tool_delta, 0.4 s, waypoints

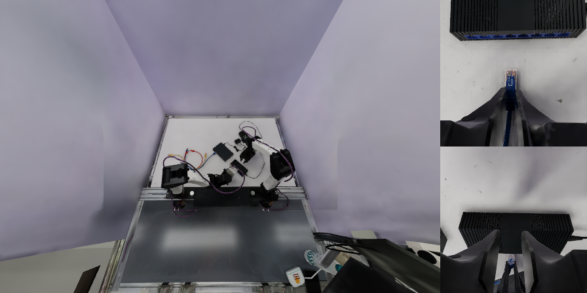R 179 900 407, 0 100 0, 71 0 -71, 22. L 69 924 300, 58 56 60, 69 5 -72, 12. Camera 954, -1 86 52, 100 1 0

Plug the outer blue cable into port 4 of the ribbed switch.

R500500500500500500499 L519505499498507495488
